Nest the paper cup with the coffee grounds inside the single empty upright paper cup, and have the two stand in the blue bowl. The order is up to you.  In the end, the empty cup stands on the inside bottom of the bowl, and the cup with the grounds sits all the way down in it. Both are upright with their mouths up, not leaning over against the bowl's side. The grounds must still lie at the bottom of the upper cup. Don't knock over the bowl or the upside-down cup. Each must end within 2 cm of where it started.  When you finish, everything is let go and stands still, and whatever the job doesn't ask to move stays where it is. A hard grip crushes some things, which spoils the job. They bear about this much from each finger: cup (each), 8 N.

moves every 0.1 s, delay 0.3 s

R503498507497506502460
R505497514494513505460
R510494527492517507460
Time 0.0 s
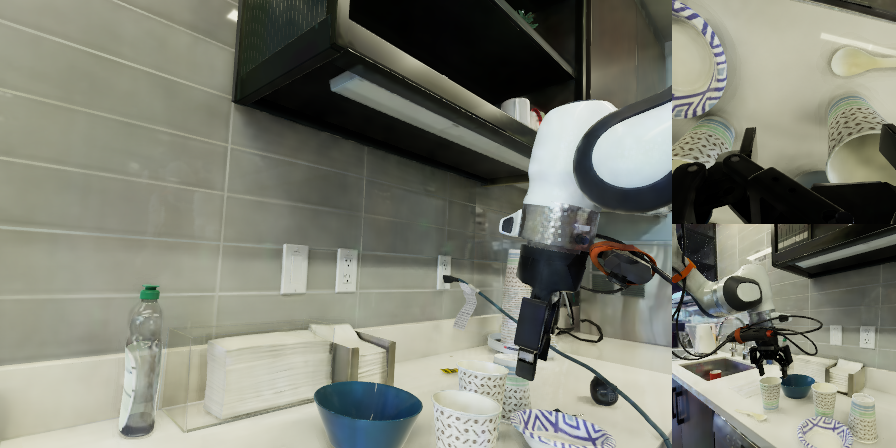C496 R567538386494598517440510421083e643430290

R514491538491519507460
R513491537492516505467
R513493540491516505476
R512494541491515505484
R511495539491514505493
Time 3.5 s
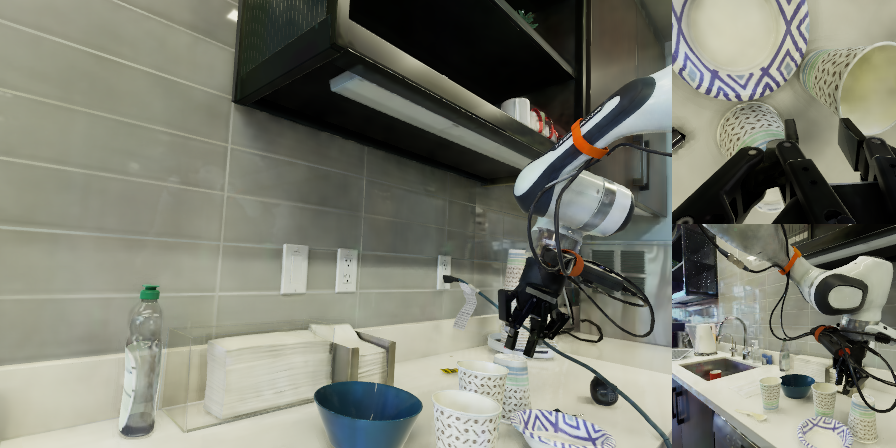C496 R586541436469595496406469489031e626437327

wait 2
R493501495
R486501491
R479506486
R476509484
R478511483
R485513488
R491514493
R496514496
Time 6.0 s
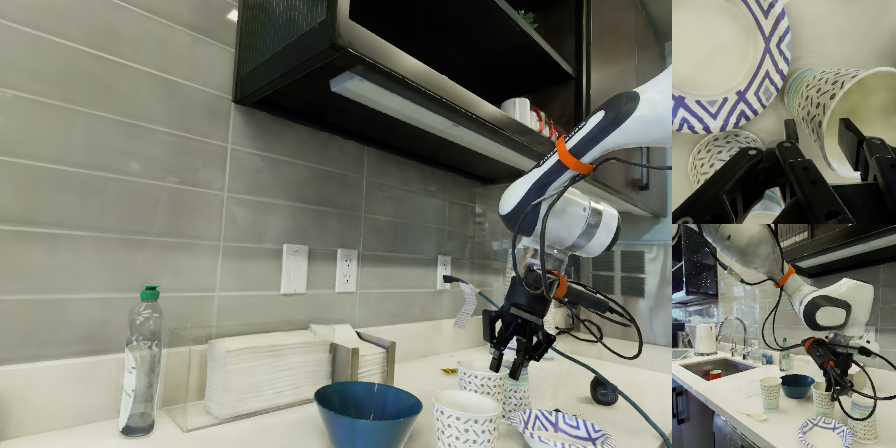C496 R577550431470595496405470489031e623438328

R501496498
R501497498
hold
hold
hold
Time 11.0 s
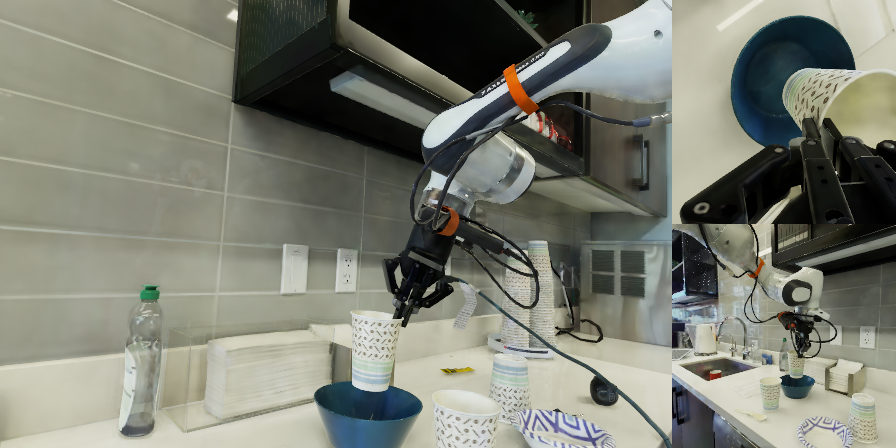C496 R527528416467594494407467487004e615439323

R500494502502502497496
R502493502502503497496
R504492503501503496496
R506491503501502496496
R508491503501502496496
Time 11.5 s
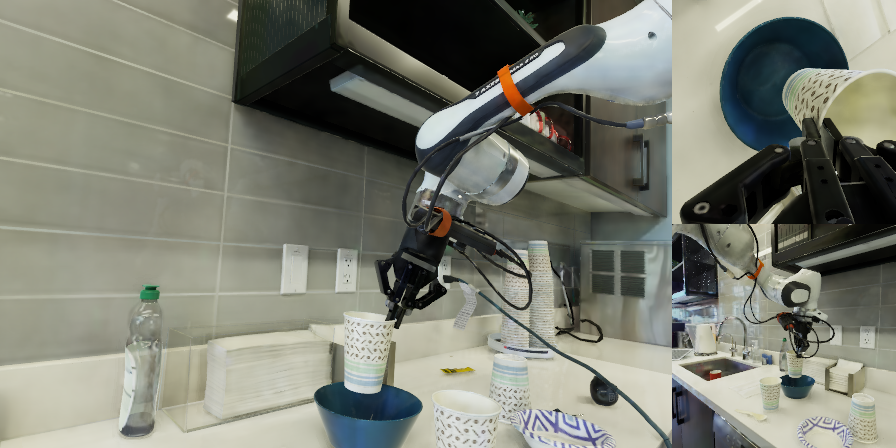C496 R524529416467594494407467487004e614439324

R508492502501502496496
R508492501501502497496
R507494498
R506495496
R505496495
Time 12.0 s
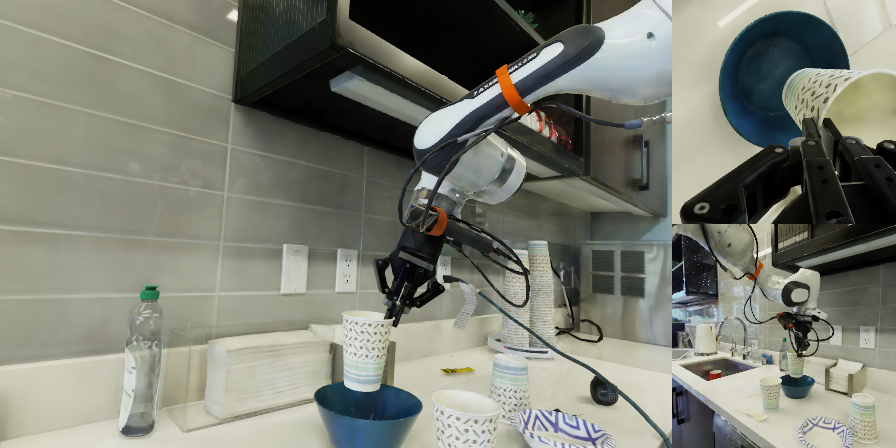C496 R524528417469595496406468488004e613439324

R504497496
R503499497
R502501498
R501502498
R501502498
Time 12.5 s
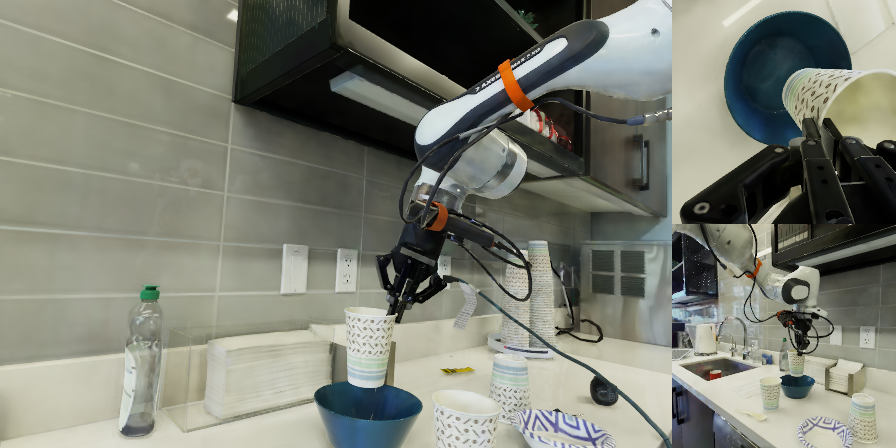C496 R525526417470595497405470489004e614439323

R501502499
hold
hold
hold
hold
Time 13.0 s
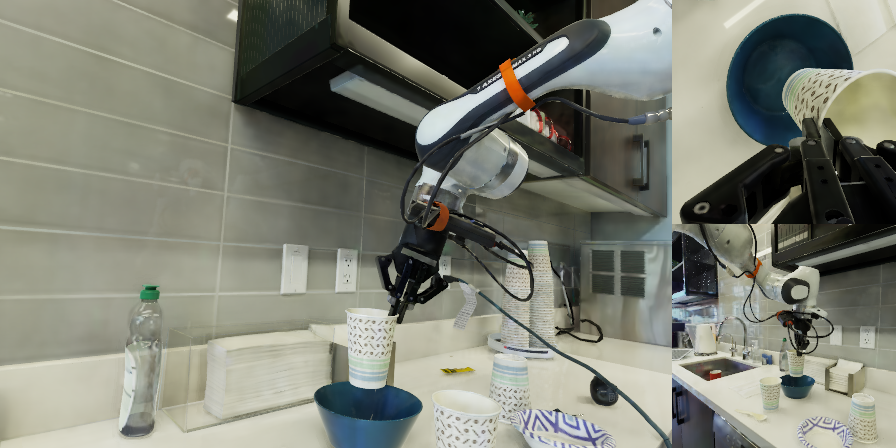C496 R525527416470595496405470489004e614439323

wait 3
R499507501
R499515501
R500527502
R500536502
R498532503
R495532503
R493528503
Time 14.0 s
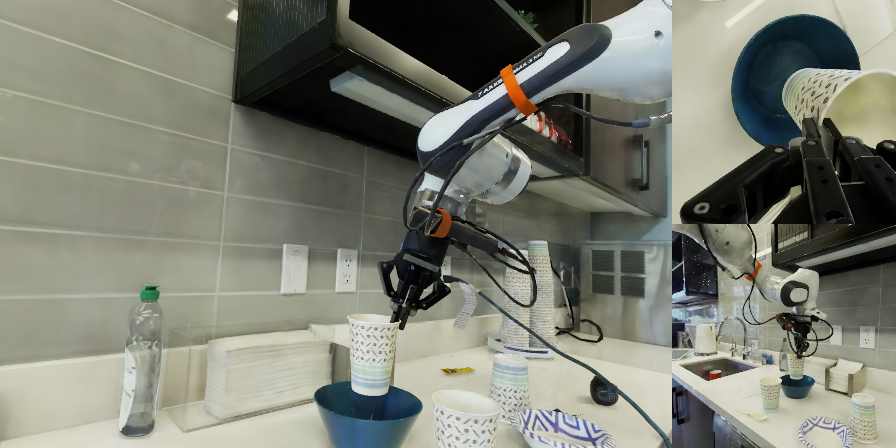C496 R527530416471596497405471489004e614439323

R492526503
R492522503
R491519503
R491517503499499503496
R491515503499499503496
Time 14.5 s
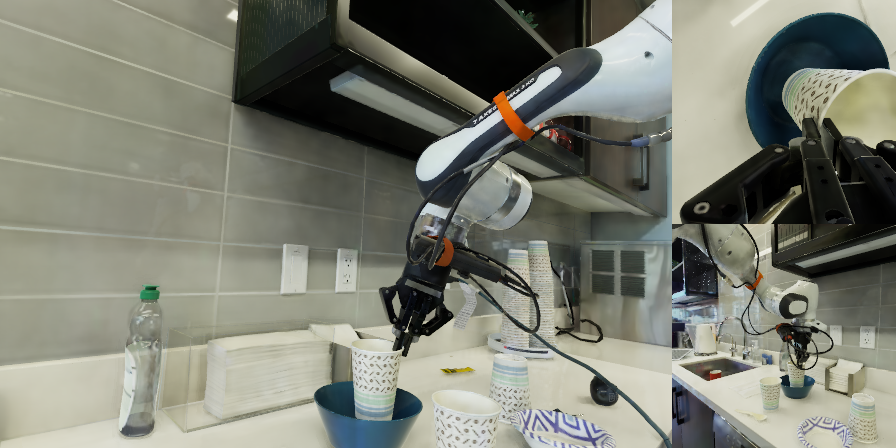C496 R528541416472596497405472489004e612440325

R491515503
R491511503
R491511503
R491512503
R491511503
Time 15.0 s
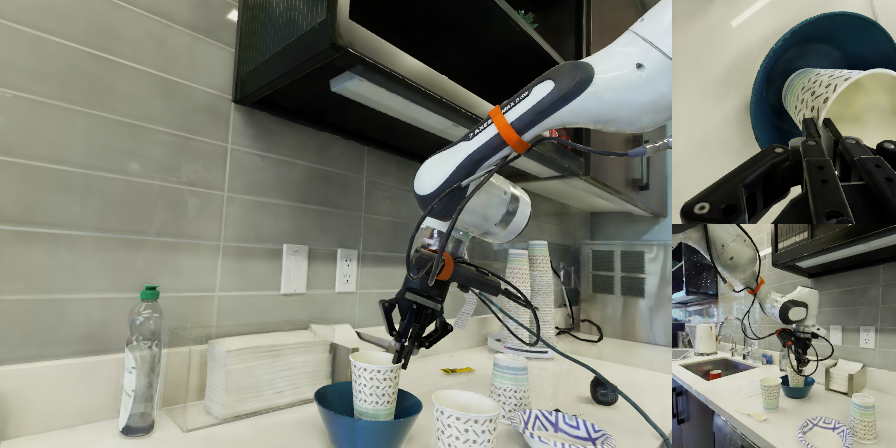C496 R528545416472596497405472488004e611441326

R492510503
R492507503
R492505503
R491504503
R491504503
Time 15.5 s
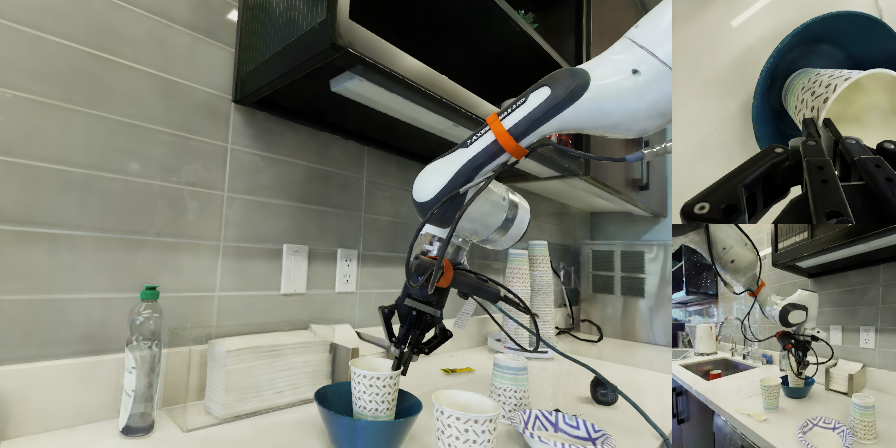C496 R528548416472596497405472488004e610441326

R493504503
R495503504
R497502504
R498501503
R499501502
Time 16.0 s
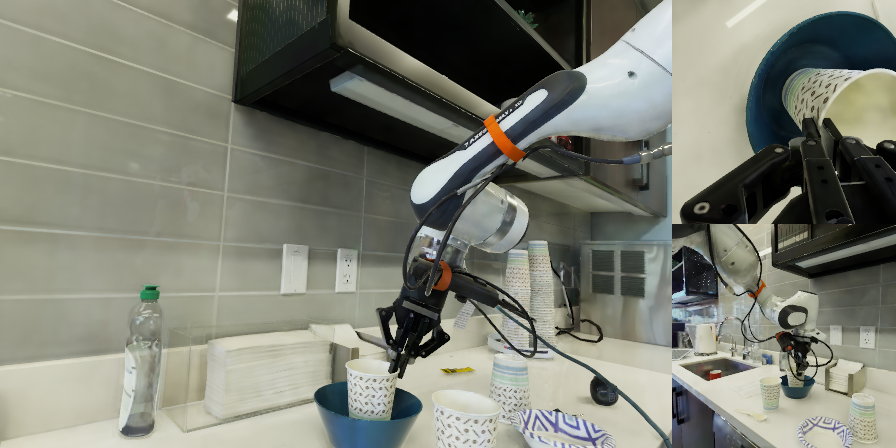C496 R526549416470595497405470488004e610442327

hold
hold
hold
hold
hold
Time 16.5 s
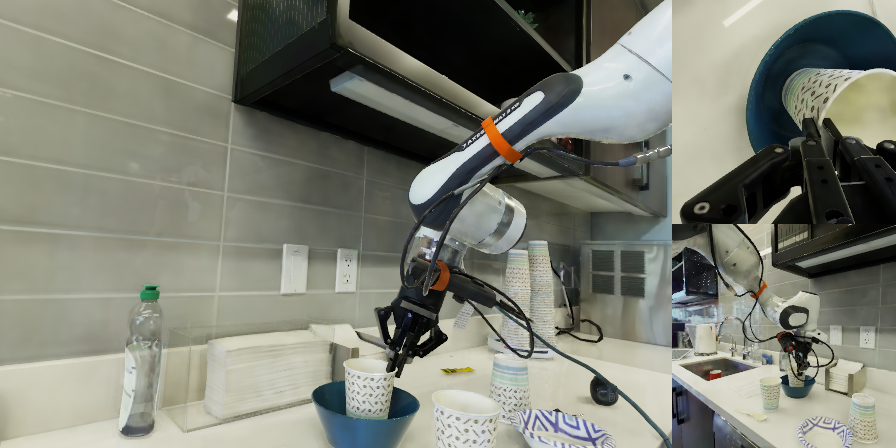C496 R526549417469595497406469488004e610442328

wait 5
R501501499499500499527
R501501499499500499527
R501501499499500499526
R500498500500500500517
R500494500500500500509
R500493500
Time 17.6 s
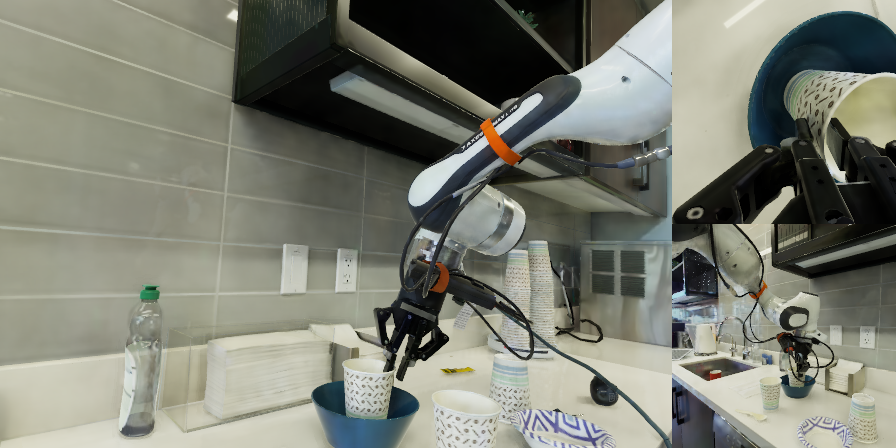C496 R526550417470595496405470488018e609443328

R500494500
R501496499
R502498499
R502499499
R503499499
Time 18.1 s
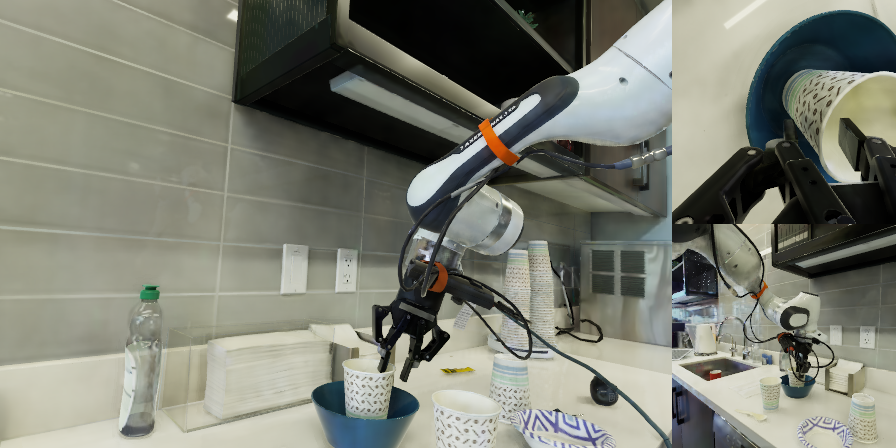C496 R525549417470595496406469488032e609443328

R502499499
R502499499
R503491499
R504484499
R507468498
R509455498
R516456489
R524463479
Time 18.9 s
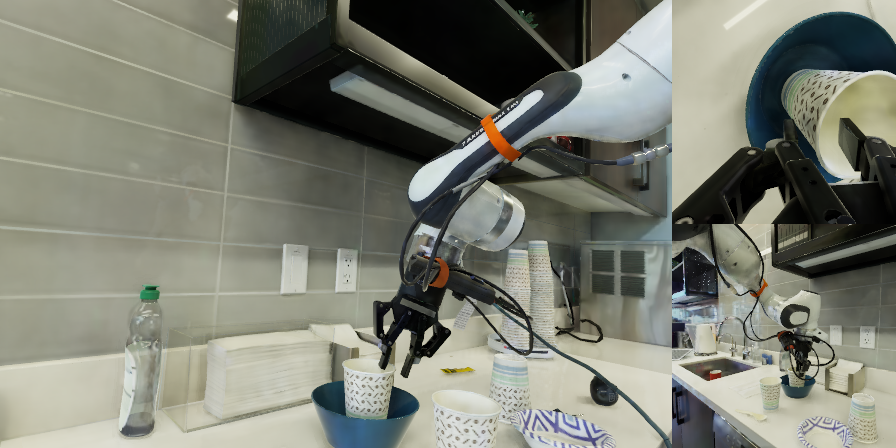C496 R526547417470595495406469488032e610442327

R526475474
R531489467
R534499462
R535504460
R536508460
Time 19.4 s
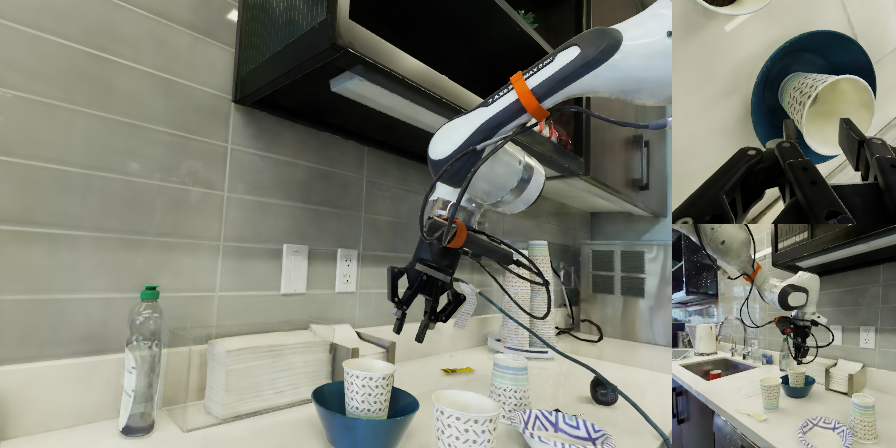C496 R531532413469595495406469488032e617437320

R536511461
R535513464503501501500
R532515467504501501500
R528514473504500501500
R523513478504500501500
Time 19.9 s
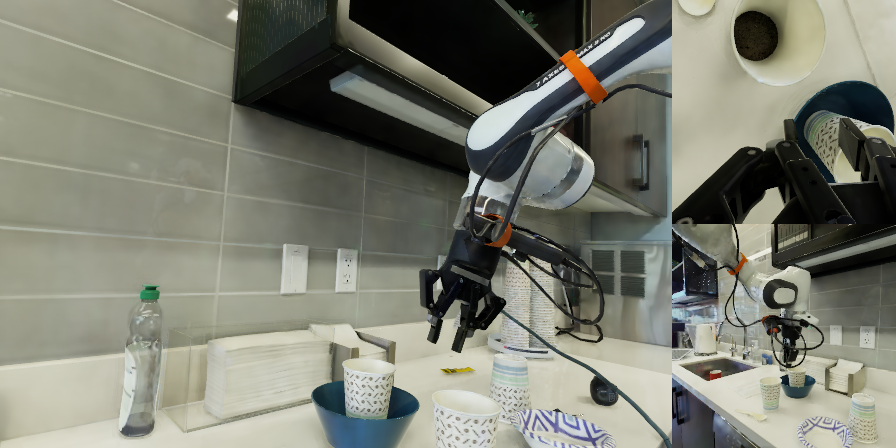C496 R542533400471595493405470489032e626433311

R518511483504499501500
R515509488504499501500
R511507493504499501500
R509506496504499501500
R508505497504499501500
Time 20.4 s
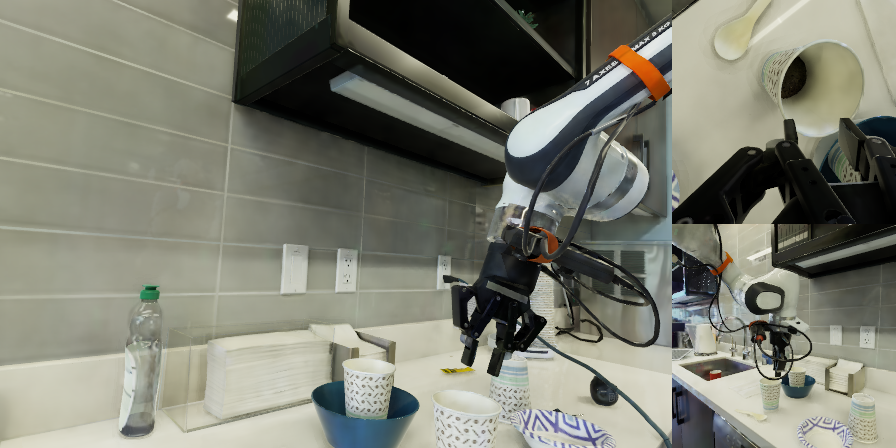C496 R552538389471595493405470490032e634431303

R508505498504499501500
R508505498504499501500
R508505498504499501500
R506504500504499501500
R504503502504499501500
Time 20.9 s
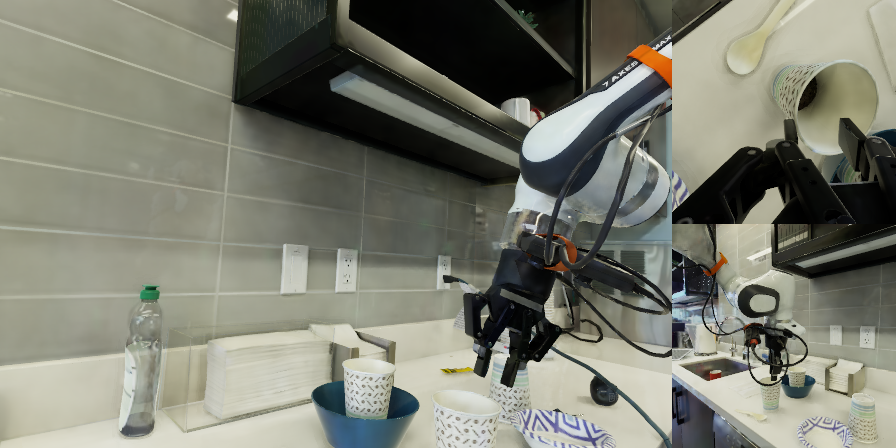C496 R555540385471595493405470490032e637430300

R502501504504499501500
R502501505504499501500
R501501504503499501500
R501500502
hold
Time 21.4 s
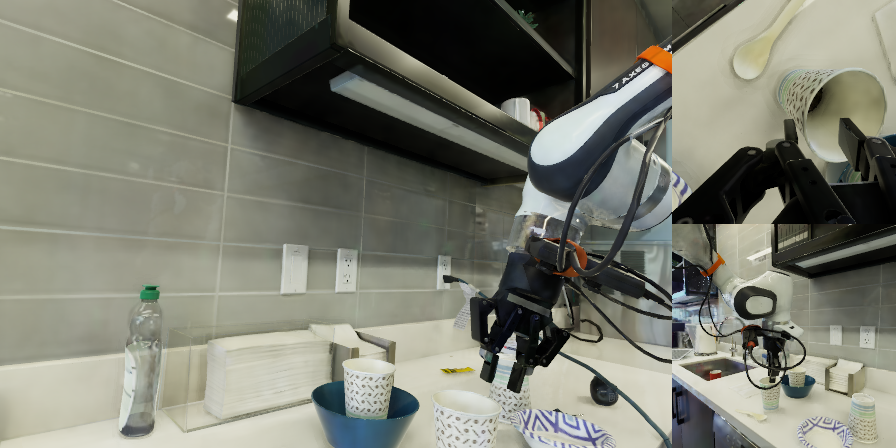C496 R556541384471595494405470490032e638430299

hold
hold
hold
hold
hold
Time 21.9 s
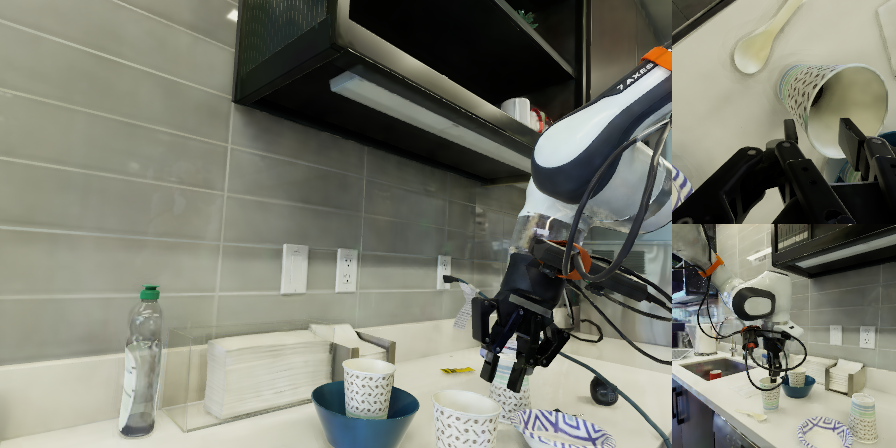C496 R556541385470595496405470488032e638430298

R498508500
R496514500
R495522500
R492528500
R490528500
R488525499
R488517500
R489510500
R490505500499501502469
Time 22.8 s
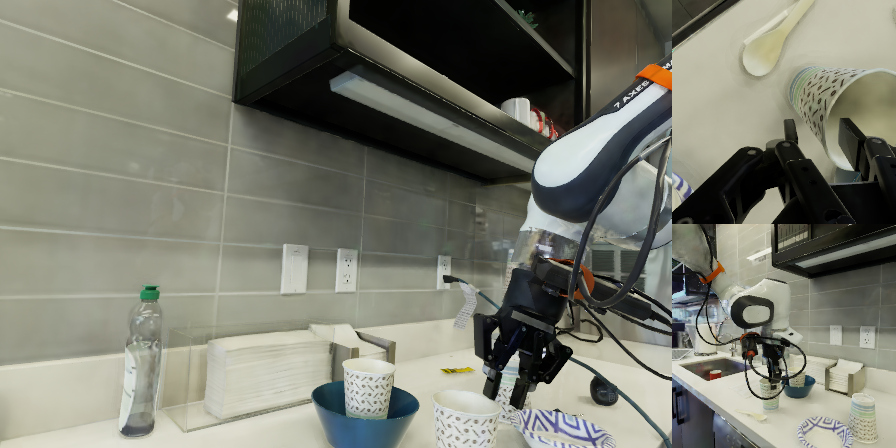C496 R557547385471596497405471487032e637430300

R490503500499501502469
R490503499499501502471
R490503499499501502480
R492503499499501502488
R494503500
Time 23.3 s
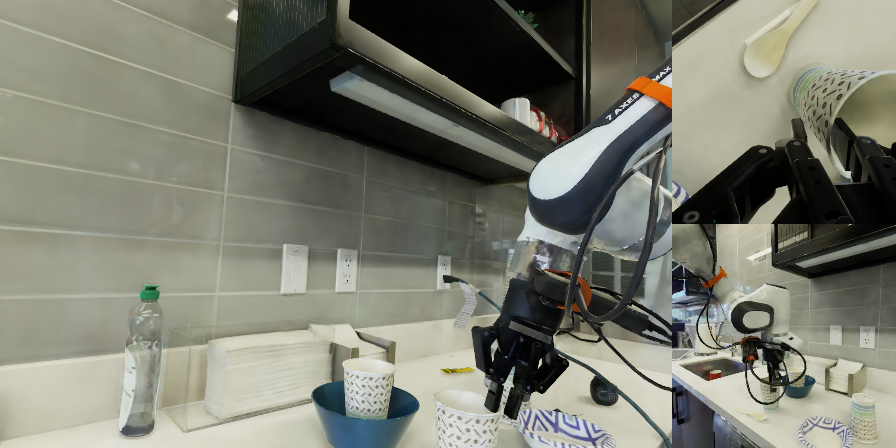C496 R557550385471596497405471487016e635430302

R497503500
R498503500
R499503500
R499503500
R499503500
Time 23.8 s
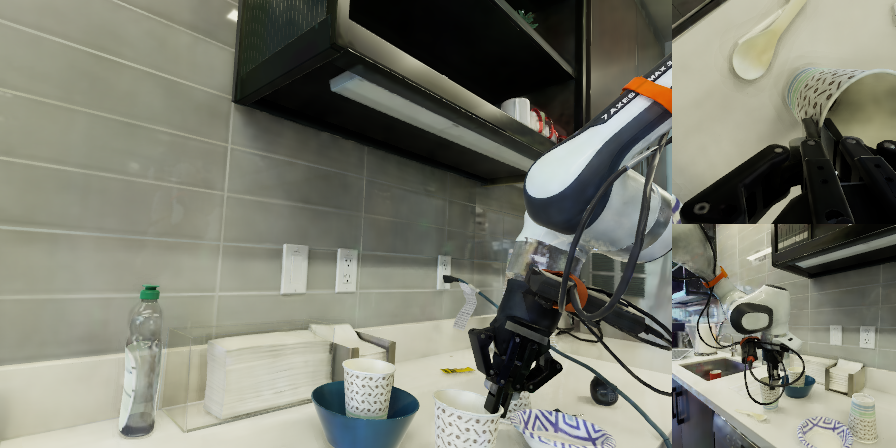C496 R555550385469595497406469489004e635430302

R499503500
R499494500
R500485500
R500464500
R502442500
R504422500
R507410500
R512429499
R506435507501502497496
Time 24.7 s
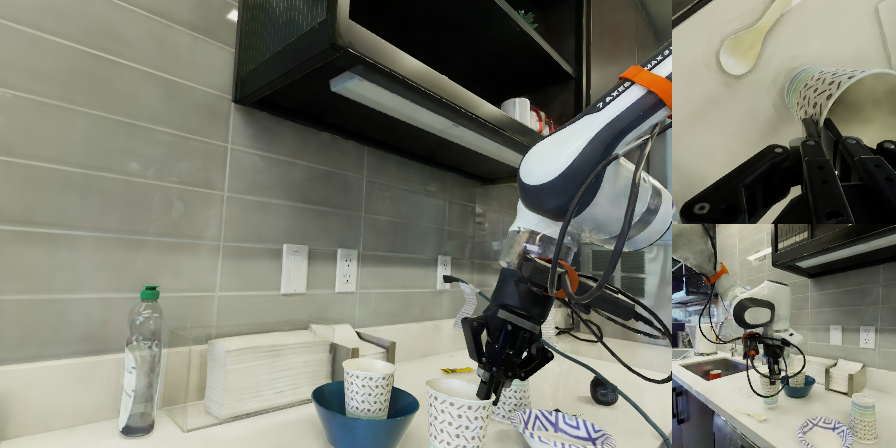C496 R552544385468595496406468487004e635430301

R499440516500502496496
R490453527500502496496
R484465535500502496496
R481478541500502495496
R488489533499502494496
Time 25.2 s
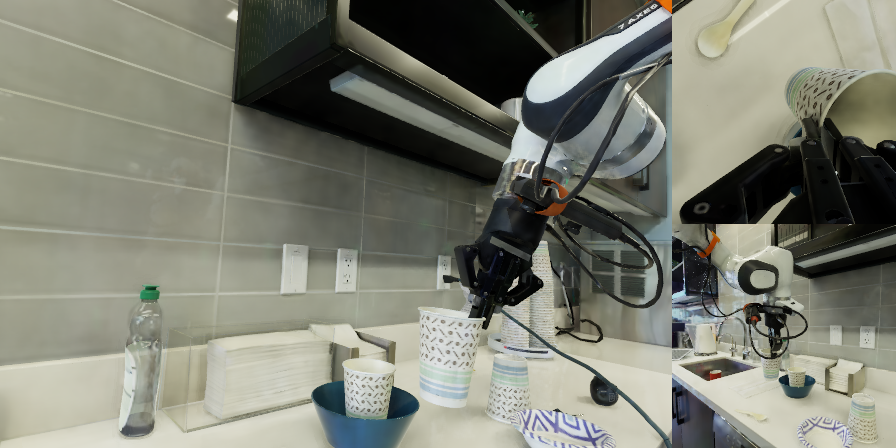C496 R548520387466594496407466486004e639430297

R486493534499502495496
R484494535499503495496
R480491538499503496496
R486490530499503496496
R487492529499502497496
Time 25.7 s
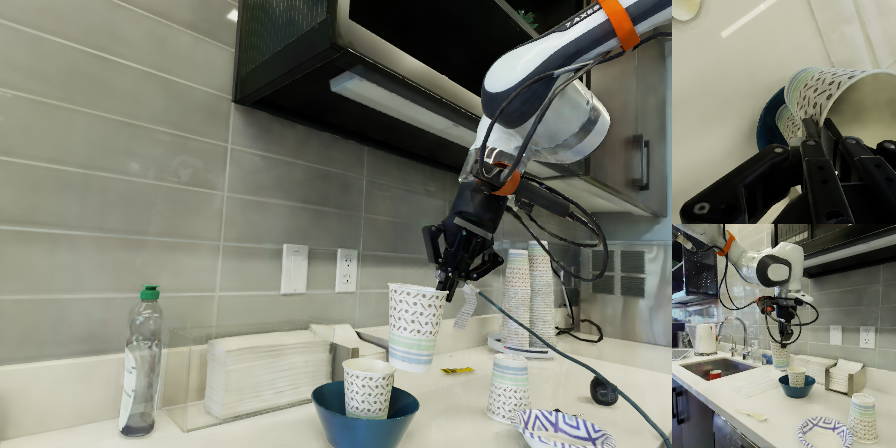C496 R539515398467594496407466486004e631431305

R489493526499502497496
R490492525499502497496
R492492522499503497496
R494491519499503498496
R499489514499503498496
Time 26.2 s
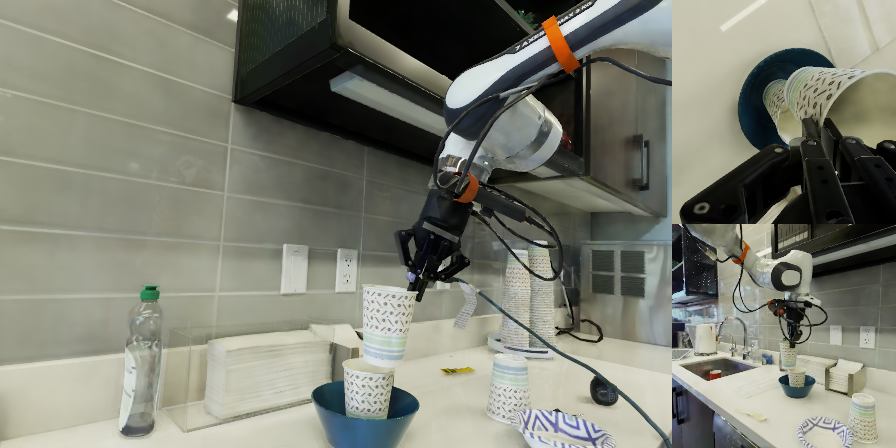C496 R530517408468595496406468486004e622434315

R501489511499503498496
R503488509499503498496
R503488509499503498496
R503489509499503498496
R503489509499503498496
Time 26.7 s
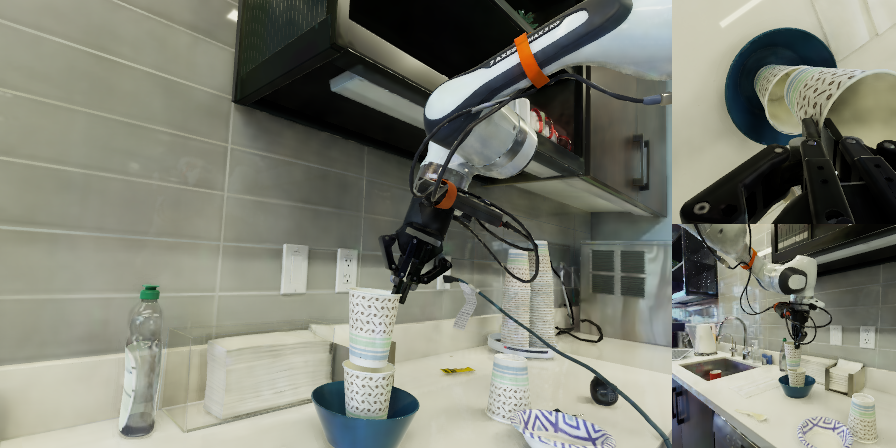C496 R525518414469595496406469486004e617437320

R504489508499503499496
R506488506499503499496
R508487504498503499496
R509486503498503499496
R509486502498503499496
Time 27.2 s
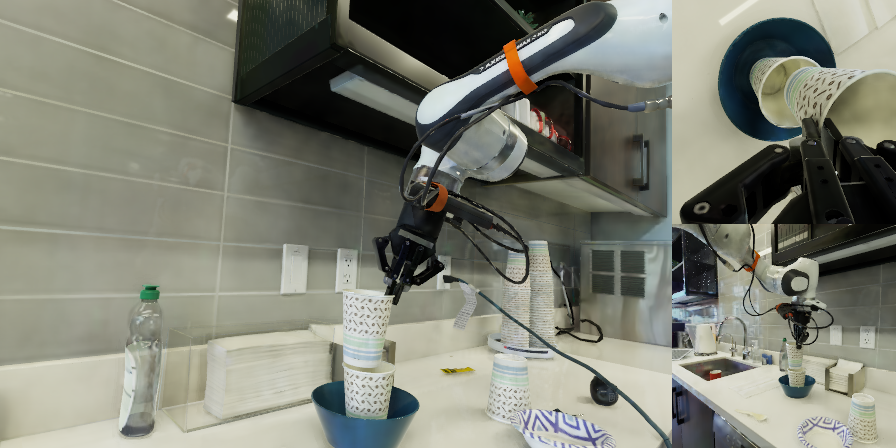C496 R523519416469595497406469486004e615438322

R510486502499503499496
R510486502499503499496
R510487501
R508490500
R506494498
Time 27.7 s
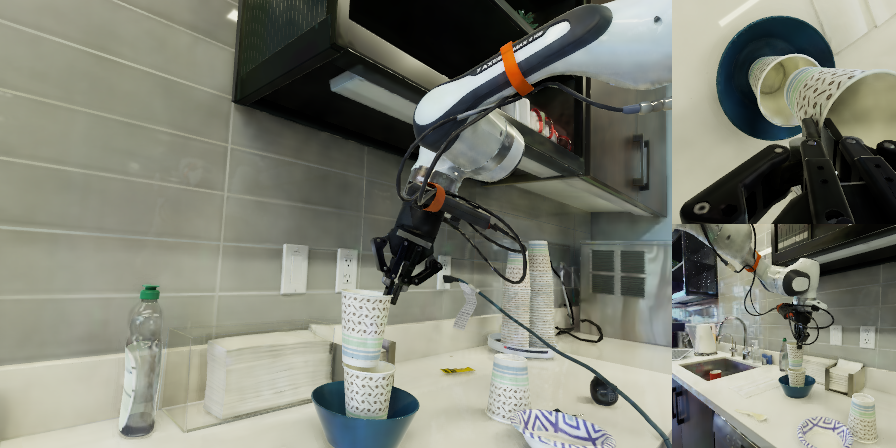C496 R523519417469595496406469487004e614439323

R504497497
R503500497
R503501498
R503503498
R502503498
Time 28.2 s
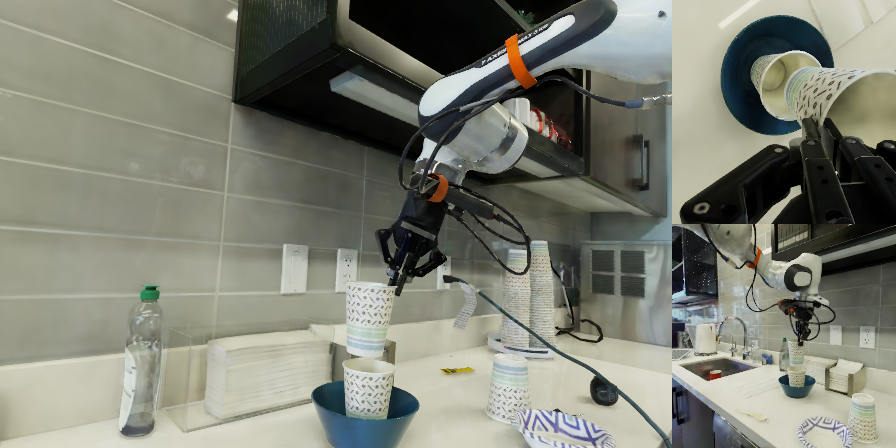C496 R524515418469595496406468489004e615438323

R502502498
hold
hold
hold
hold
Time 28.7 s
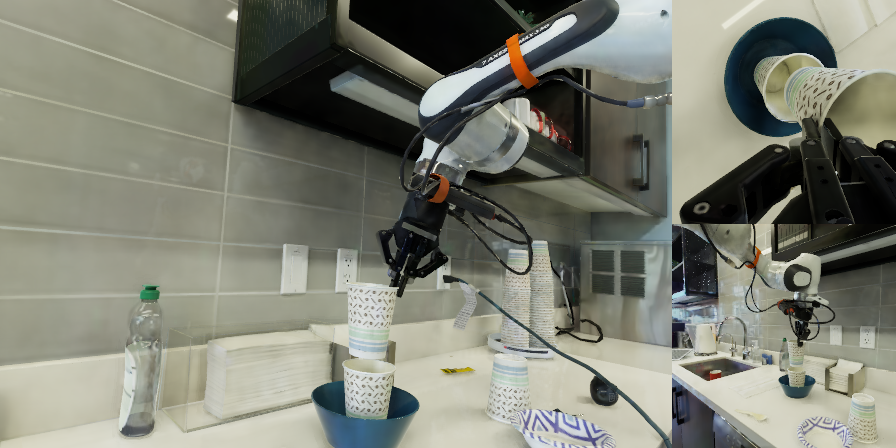C496 R525516417470595496405470489004e615438323

R498500502
R498501502
R498501502
R499509503
R499518503
R499531502
R499541502
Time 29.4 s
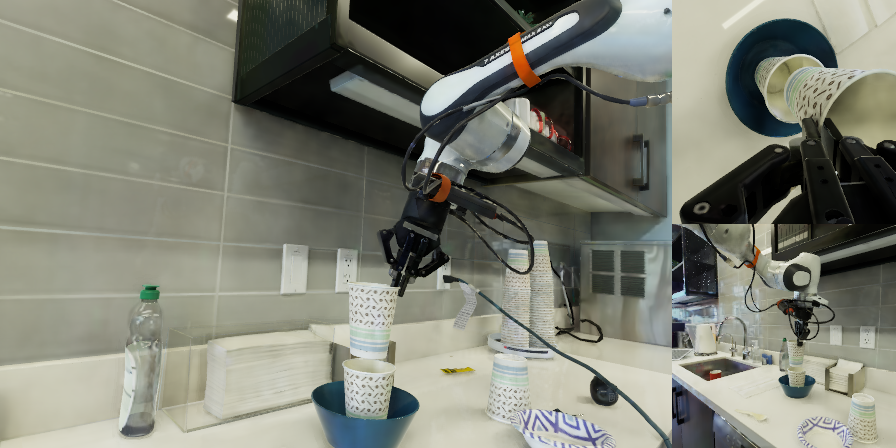C496 R525516417470595496405470489004e616438322

R497547502
R496547503
R495537503
R495530503
R494524503499498502496
